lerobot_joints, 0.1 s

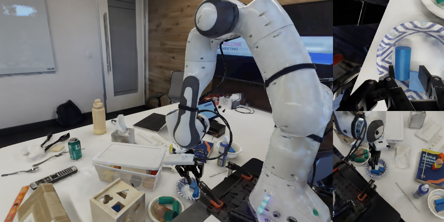R joints 5 36 -4 -145 -15 160 85, 316 -6 71, -34 -13 -93, 87 34 -36, 39. Camera -93 563 667, 69 -64 -35, -67 -74 4
{"j1.pos": 5.1, "j2.pos": 35.6, "j3.pos": -4.0, "j4.pos": -145.3, "j5.pos": -14.9, "j6.pos": 160.1, "j7.pos": 84.5, "grip.pos": 45}

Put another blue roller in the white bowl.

{"j1.pos": 5.3, "j2.pos": 40.0, "j3.pos": -4.5, "j4.pos": -143.5, "j5.pos": -15.2, "j6.pos": 162.8, "j7.pos": 84.8, "grip.pos": 45}
